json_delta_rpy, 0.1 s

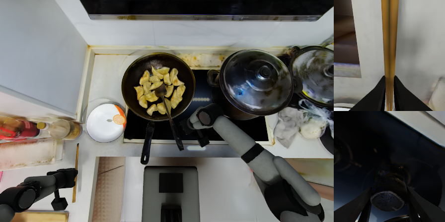R 470 -72 46, 8 5 -100, -49 87 1, 43. L 245 448 66, 13 0 -99, -9 100 -1, 10. Camera 351 39 763, 25 0 -97, 1 -100 0

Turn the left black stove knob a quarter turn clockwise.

{"right": {"position": {"x": -0.6, "y": -0.3, "z": -0.8}, "rotation": {"roll": 0.0, "pitch": 0.0, "yaw": -1.4}, "grip": 0.36}, "left": {"position": {"x": -5.6, "y": 2.5, "z": -5.9}, "rotation": {"roll": -0.1, "pitch": 0.0, "yaw": -1.2}, "grip": 0.06}}
